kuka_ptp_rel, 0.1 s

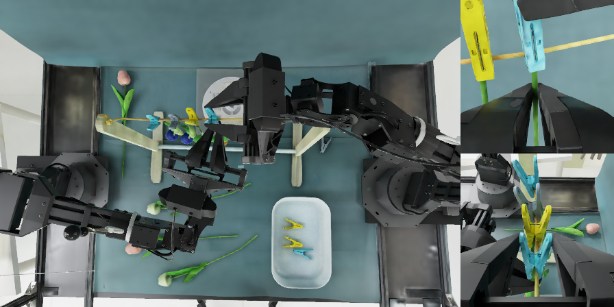R joints -21 -3 -15 26 47 -31, 119 26 467, 2 91 -42, 100 0 4, 24. L joints -13 9 1 93 90 -105, 111 27 395, 97 -23 5, -23 -97 6, 2. Camera 7 -20 975, 10 4 -99, 1 -100 -3

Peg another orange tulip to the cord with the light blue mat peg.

R: PTP_REL {A1 -0.08, A2 0.09, A3 -0.15, A4 -0.10, A5 0.03, A6 0.19}
R: GRIP(34.3)
L: GRIP(15.6)
